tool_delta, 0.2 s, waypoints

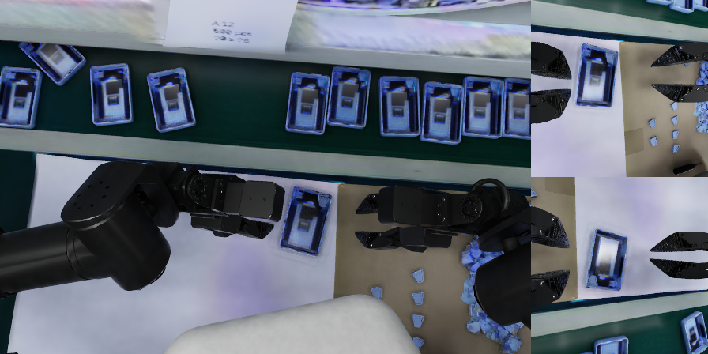R 158 870 77, -50 86 4, 8 0 100, 28. L 6 869 81, 52 85 -9, -16 -1 -99, 11. Camera 953, 0 98 17, 100 0 0

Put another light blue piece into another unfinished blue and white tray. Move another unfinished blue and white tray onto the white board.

R484481464504499491501 L486476463505500495501
